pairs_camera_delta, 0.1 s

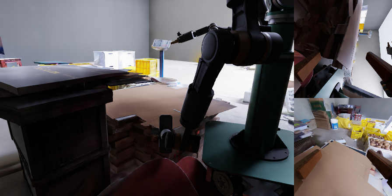R 192 -400 1309, -88 24 42, 34 -31 89, 72. L 75 145 829, 3 6 100, 1 -100 6, 72. Camera 735, 0 -96 -29

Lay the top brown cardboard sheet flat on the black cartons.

R: position x=+0 y=+0 z=+0 rotation rx=+0.0 ry=+0.0 rz=+0.0 | L: position x=-1 y=-1 z=+14 rotation rx=+0.6 ry=-0.1 rz=+0.3
